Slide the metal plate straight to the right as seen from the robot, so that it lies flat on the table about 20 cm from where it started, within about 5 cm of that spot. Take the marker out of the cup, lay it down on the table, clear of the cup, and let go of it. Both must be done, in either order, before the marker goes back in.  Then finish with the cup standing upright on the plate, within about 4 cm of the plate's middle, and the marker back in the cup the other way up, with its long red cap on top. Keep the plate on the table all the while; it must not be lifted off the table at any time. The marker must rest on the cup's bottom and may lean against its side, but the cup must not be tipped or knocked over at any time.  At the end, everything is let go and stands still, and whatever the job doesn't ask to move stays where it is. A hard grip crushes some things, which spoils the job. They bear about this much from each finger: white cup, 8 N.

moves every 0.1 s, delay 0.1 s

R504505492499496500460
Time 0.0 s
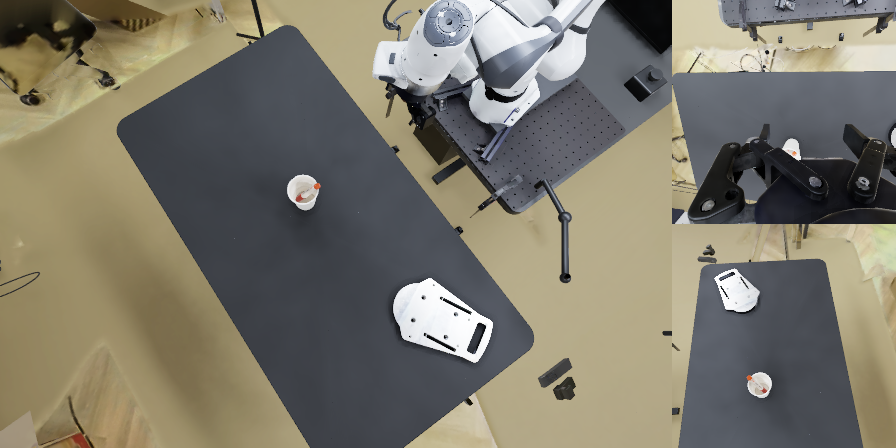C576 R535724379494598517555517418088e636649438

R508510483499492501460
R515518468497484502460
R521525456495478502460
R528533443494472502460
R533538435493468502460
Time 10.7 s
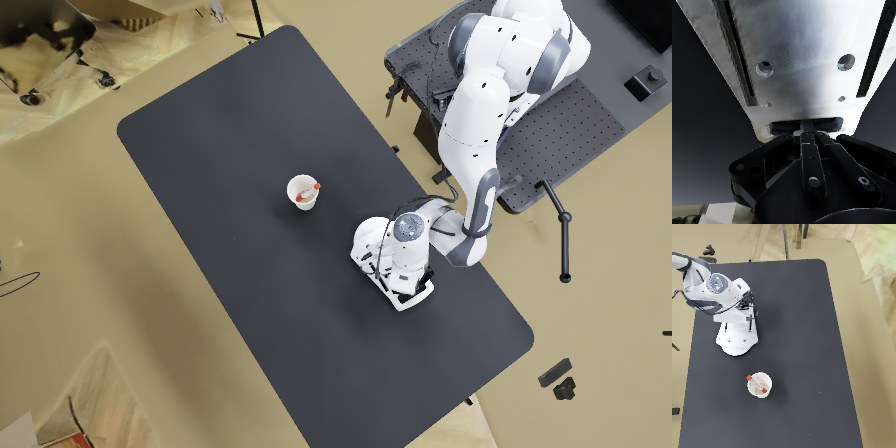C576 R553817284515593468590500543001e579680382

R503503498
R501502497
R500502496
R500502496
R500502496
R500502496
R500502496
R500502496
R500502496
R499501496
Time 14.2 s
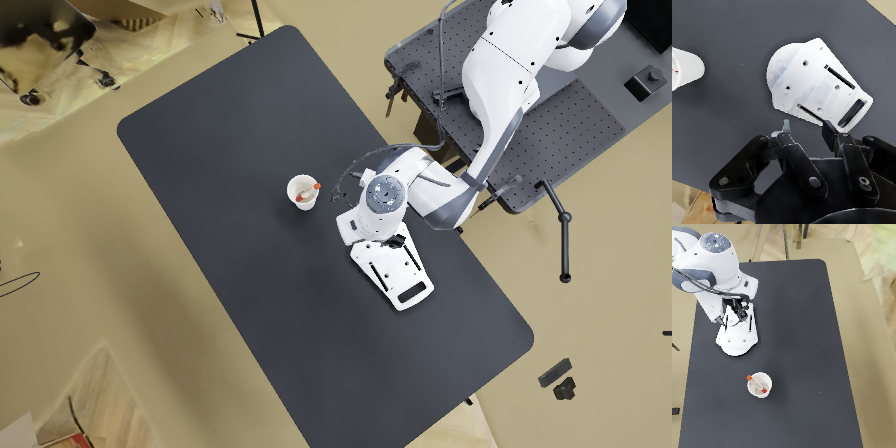C576 R521771316503600500588497452044e594661396

R433494564517545488500
R432496561515545486500
R433497558513545484500
R434499556510545483500
R434502555509544482500
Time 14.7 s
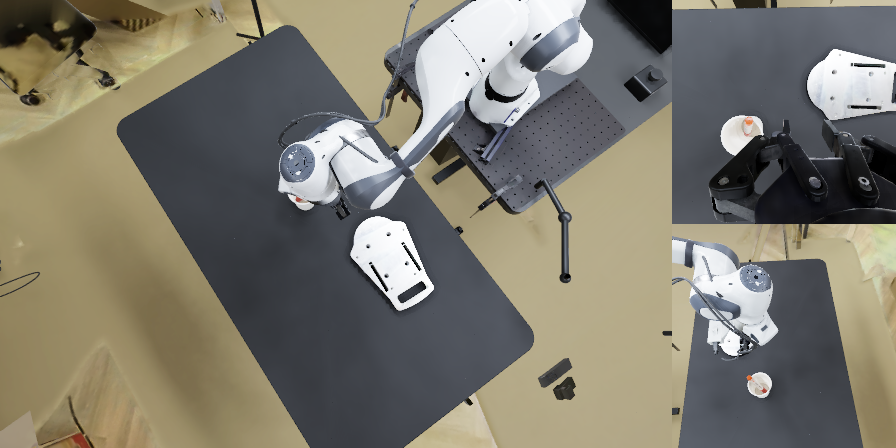C576 R498766339523597511549498413044e581669394

R450519544507535485500
R465535533505527488500
R484541518504517493500e470532504
R497537509504510495500
R501521504503506497500
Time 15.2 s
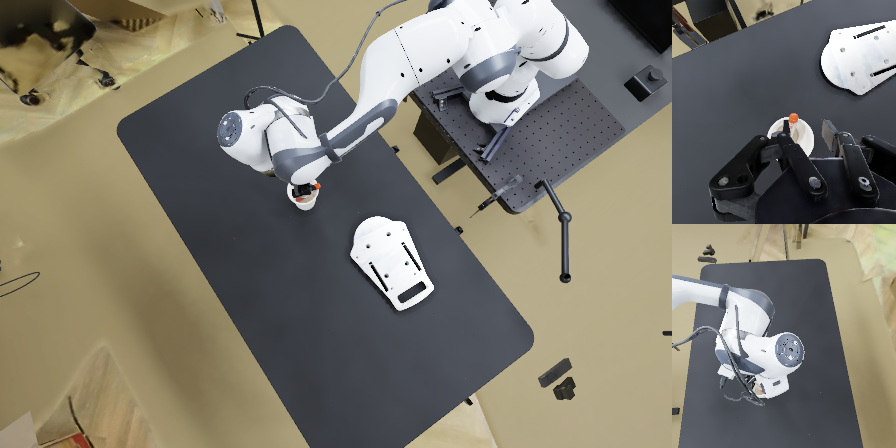C576 R484774353540592504516498401044e564684394

R499507504502505499500
R496500506501505500500
R495498508501505500500
R496499509501504500500
R497499510501504500500
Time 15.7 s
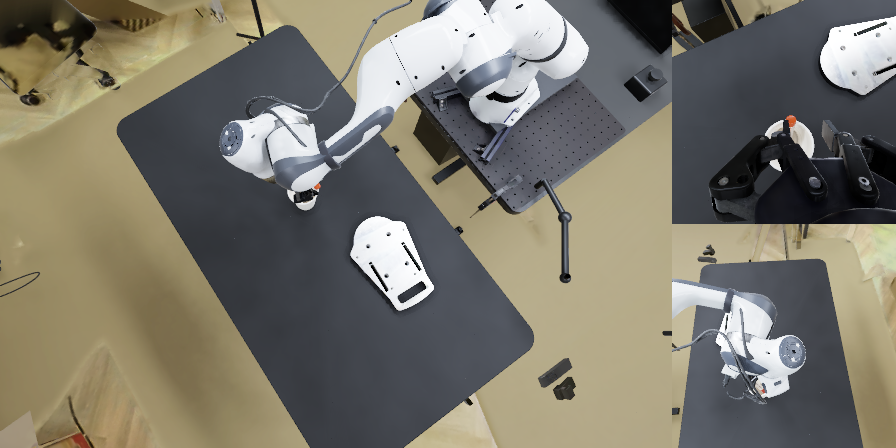C576 R484778351541591505514499401044e563687394

R498500509501504500500
R499500507
R500499504
R502499502
R502499501
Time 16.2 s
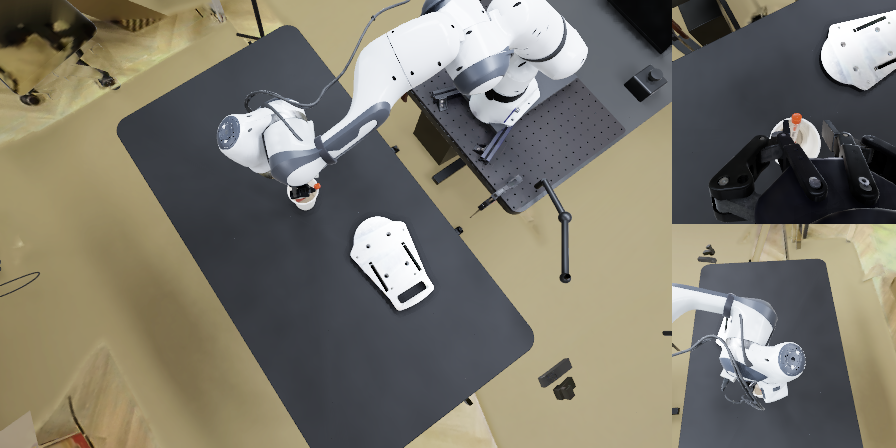C576 R483778354542591503510499401044e562687395

R503499501
R502499501
R502499502
R502499502
R502500501
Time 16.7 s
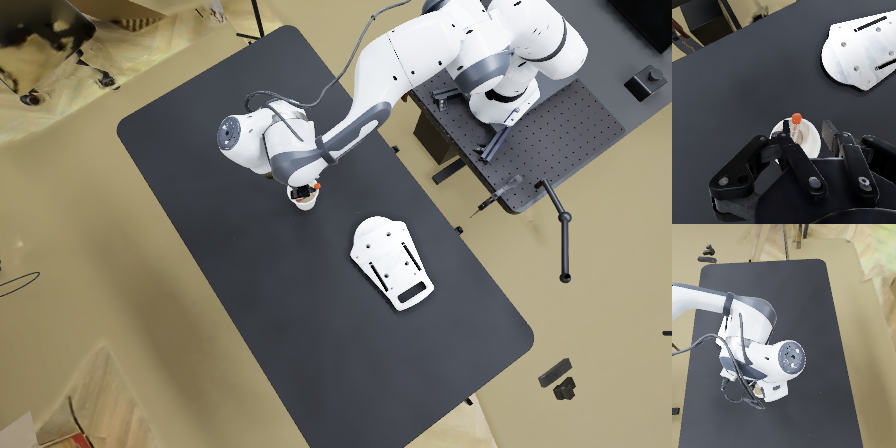C576 R483778354541591504510500401044e562686395

hold
hold
hold
hold
hold
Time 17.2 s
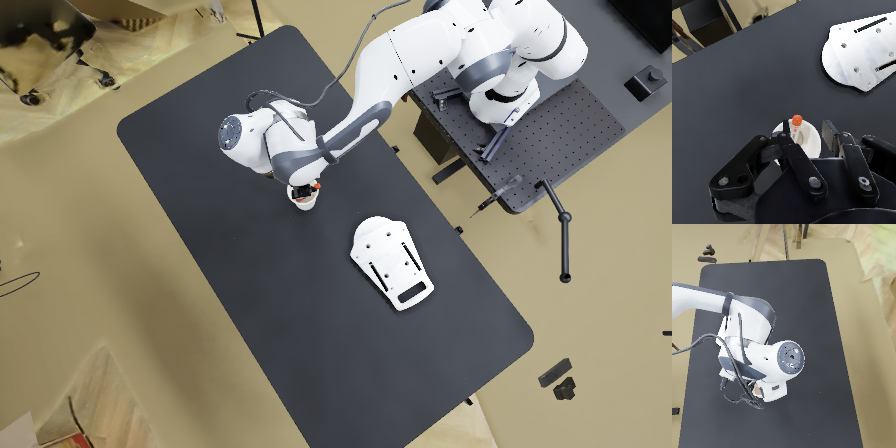C576 R484778354542591504510500401044e562686395

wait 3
R502508502
R504516502
R508526503
R510532503500501499500
R510530502
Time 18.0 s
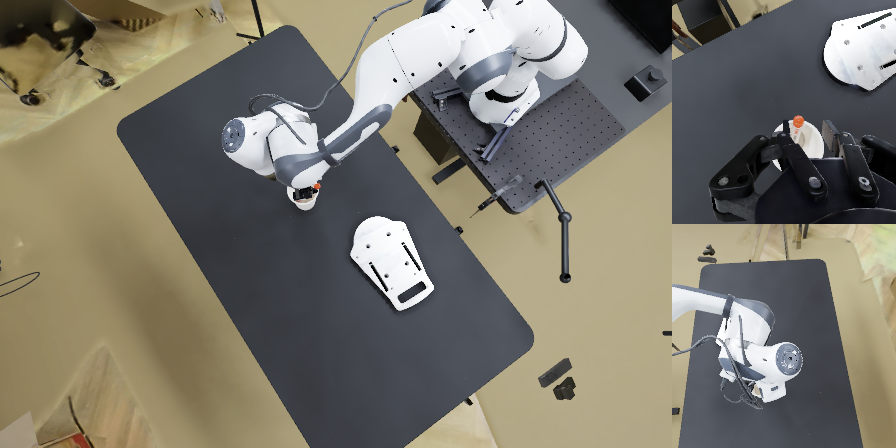C576 R485783354541591504510500400044e563686395

R509527502
R506522500
R504519498
R502513497498499500460
R501508497498499500460
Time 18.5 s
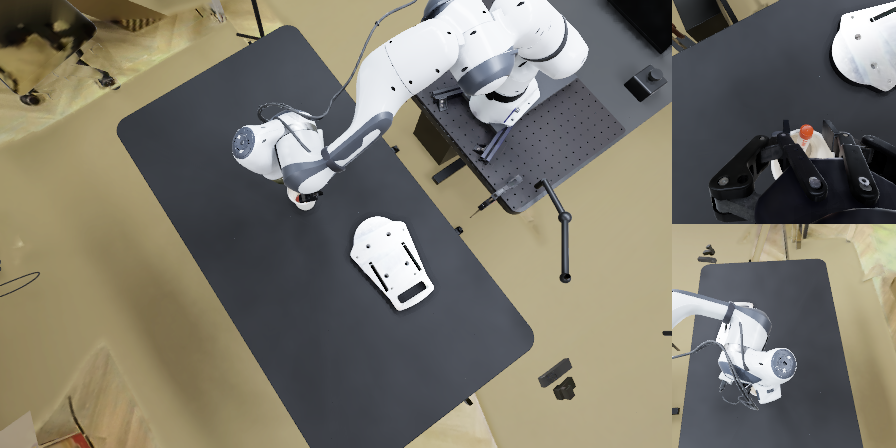C576 R488792356541591505509502400042e563686394

R500505496498499499460
R500503497498499499469
R499502497498499499479
R499502497498499499484
R499502497498500499484
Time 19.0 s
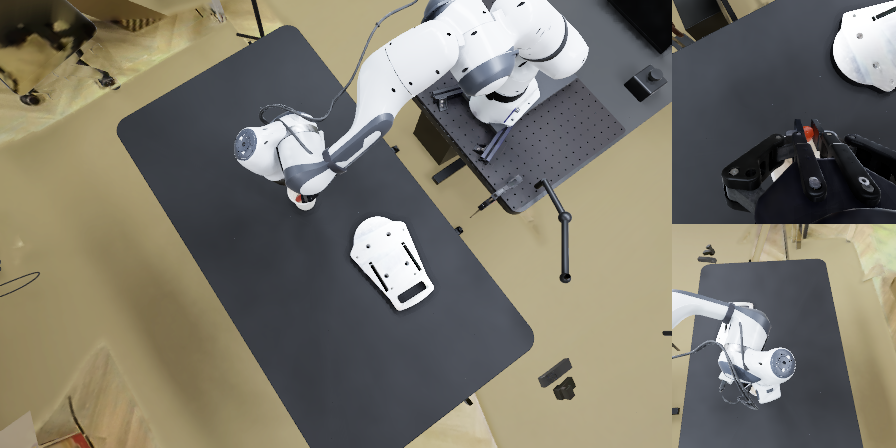C576 R488792355541591505509502400016e563686393

R499502497498500499484
R499502497
R499502498
R499502499
R498502500
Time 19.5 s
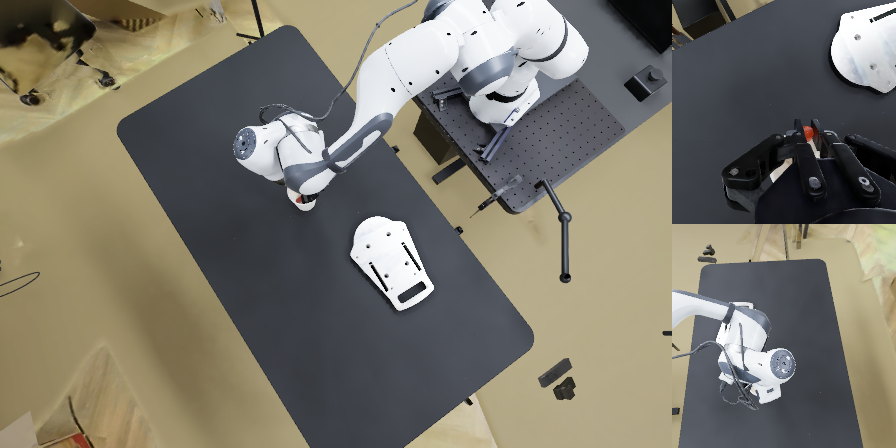C576 R488792355542591504510500400016e563686394

R499493500
R500483500
R502465500
R505449501
R509427502
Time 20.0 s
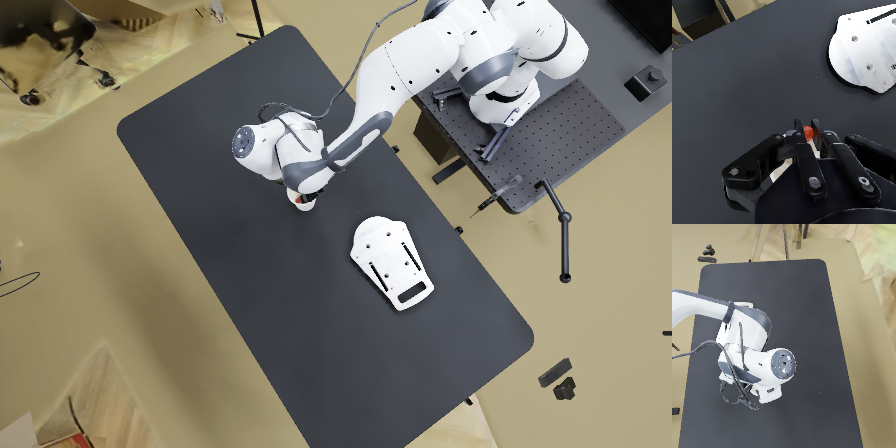C576 R488789354542591503510499401016e564685394

R512412504
R519408506502505504490
R524411508503510508490
R534442511504519516490
R545472515505526522490
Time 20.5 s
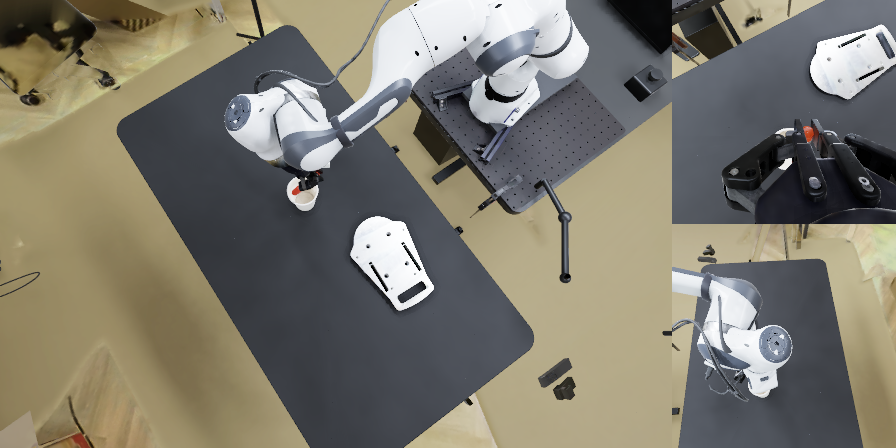C576 R489761353538593499505496400016e572673399

R553501517506531527490
R562517519507533528490
R571533522509533527490
R575547525510533525490
R568556523511531525490
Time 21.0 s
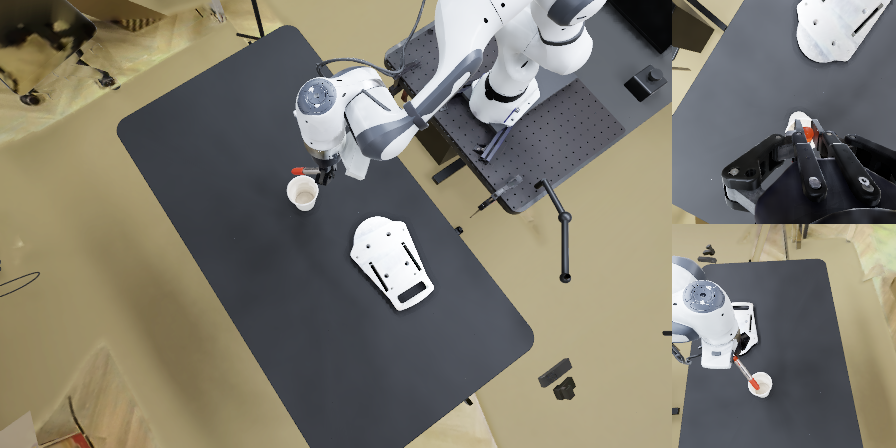C576 R498761354503600501467502406016e594655409

R552542516507522519490
R544540511506521518490
R530527508504516514490
R530536508507518515490
R524529505506514512490
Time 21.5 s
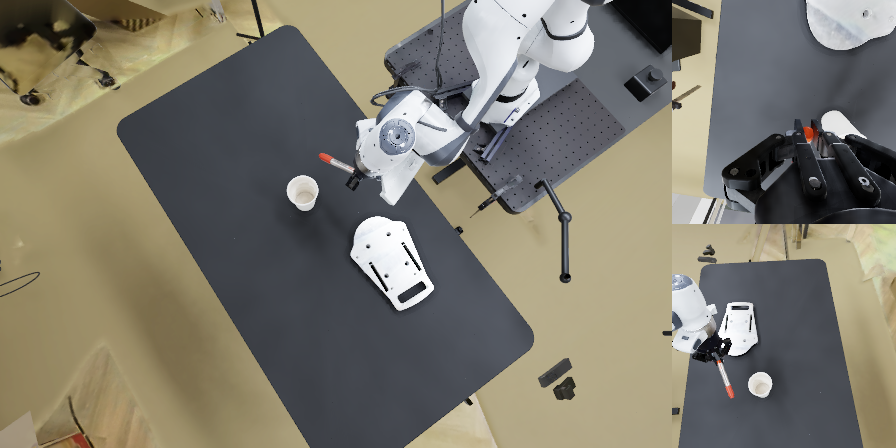C576 R514779359483597516440503420016e602652413

R527543504509517515490
R521535501507513512490
R525550502511517514490
R529561503515521515490
R527567505516521514490
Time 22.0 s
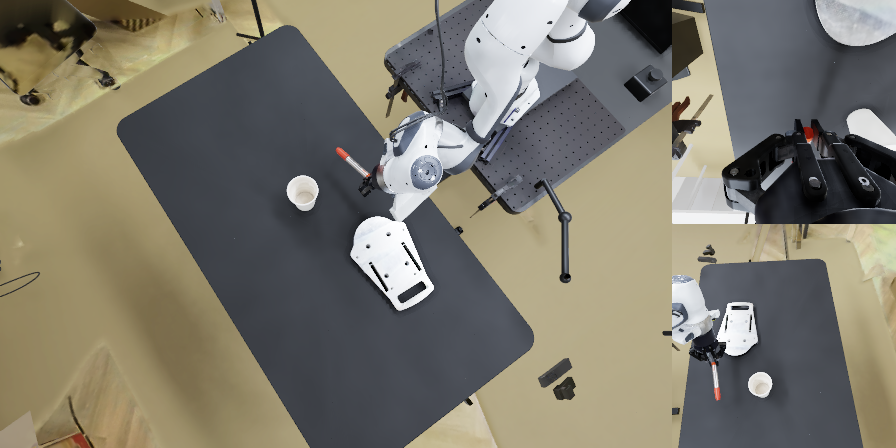C576 R523793362474591532424501435016e600655405

R522568502515517512490
R508557499511510509490
R498545498507505507490
R493529497504502505490
R493518496501500504490
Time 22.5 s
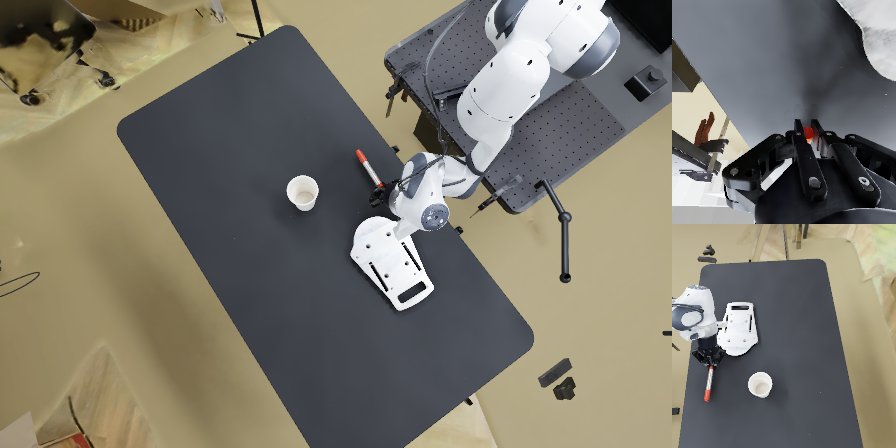C576 R532816364474583550413503451016e595667386

R494508495500499504490
R496502495499498503490
R497499496499498503490
R498498496499498502490
R499498496499498502490
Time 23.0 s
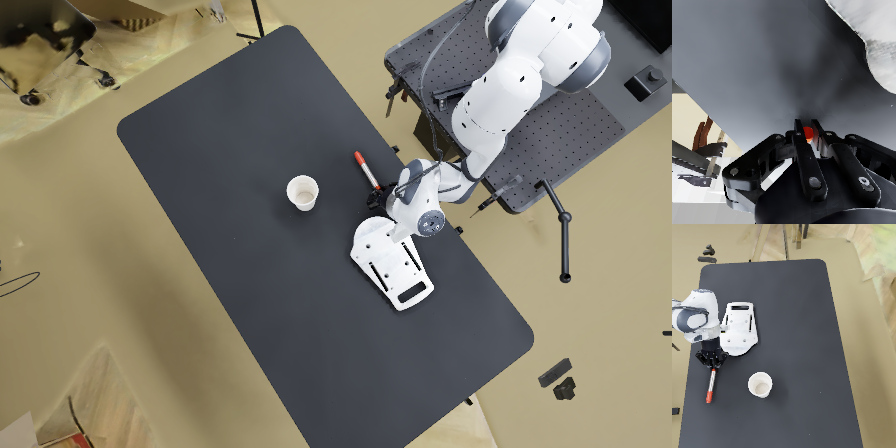C576 R530820363474582552412502452016e593670382

R499499497499498502490
R500499497
R501499498
R502499499
R502499500
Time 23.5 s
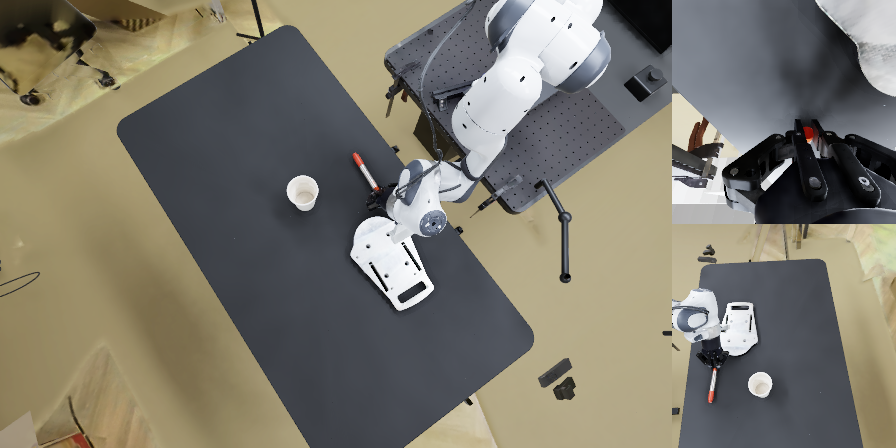C576 R529820363471581551413500450016e593670382

R502499501
R502499501
R502499501
R502499501
R502499502
R501499501
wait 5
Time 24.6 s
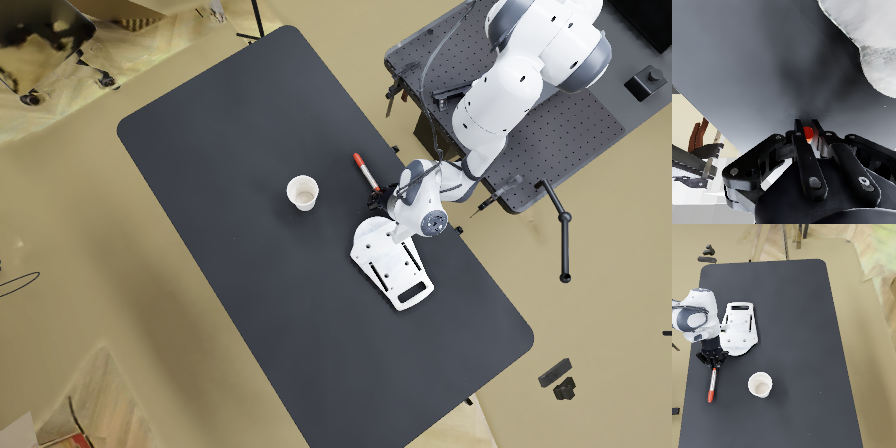C576 R530820362471581550413500450016e594670382

hold
hold
hold
R500500501500500500518
R500500501500500500518
R500500500500500500518
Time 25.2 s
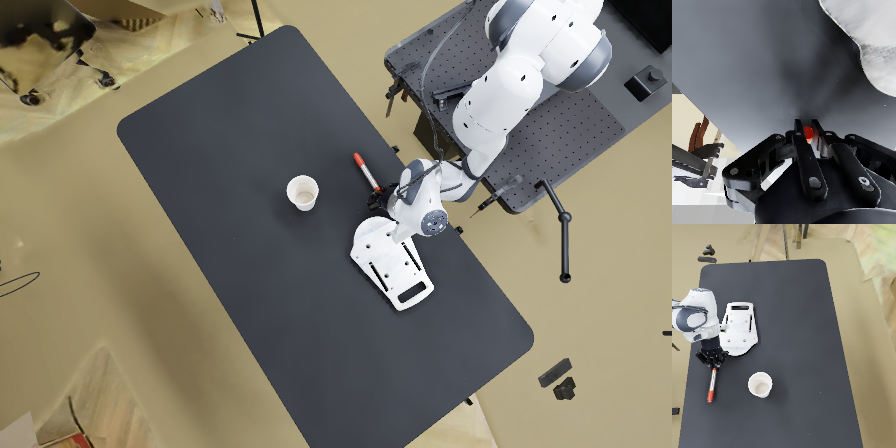C576 R530820363471581550413500450024e594670382

R499500500500500500510
hold
hold
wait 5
R500491500499500500540
R500481500497501499540
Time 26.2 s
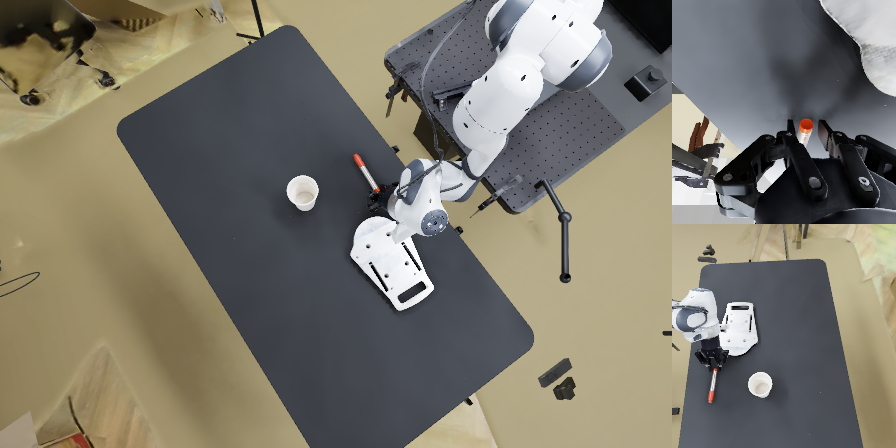C576 R530820362471582550413500450037e594669384

R498463501494502496540
R498447503490503494540
R489450509481507488533
R482458514473510484524
R473474518465511482515
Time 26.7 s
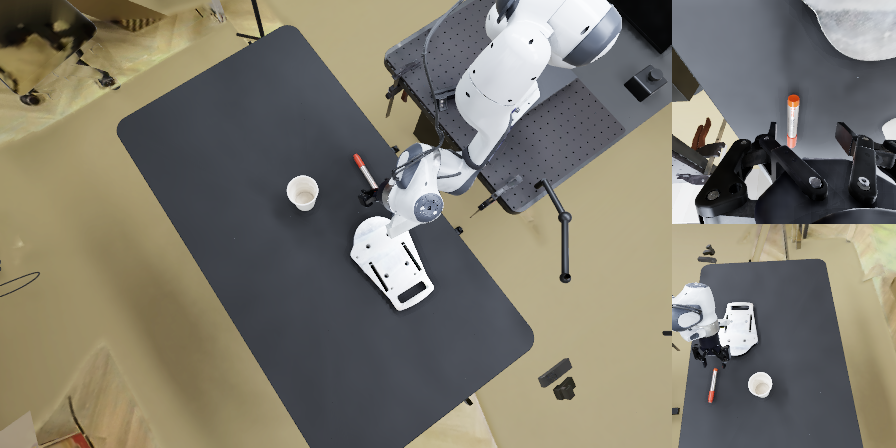C576 R526808362478589541411498455078e595662393

R467488520462511482505
R466496519461511484500
R468501514463511486500
R478503505473507491500
R476503502472507492500
